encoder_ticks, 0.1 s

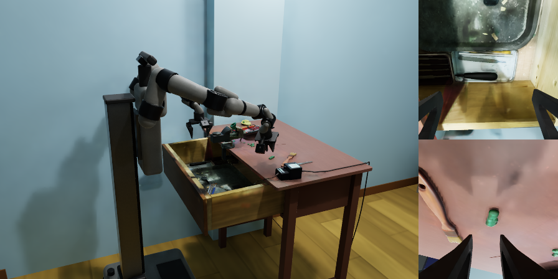R joints -68 44 -70 -81 -118 -44 13, 534 -198 63, 39 21 -90, -63 77 -10, 28. L joints -55 73 -74 -142 -8 57 -58, 309 179 43, 2 0 -100, -100 2 -2, 89. Camera -359 -1634 722, 35 87 -34, 93 -37 0
1279,2552,1247,1129,703,1552,2192,28,1423,2880,1204,433,1962,2700,1385,89

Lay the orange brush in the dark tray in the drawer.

1342,2490,1352,1271,694,1562,2194,29,1423,2880,1204,433,1962,2700,1385,89
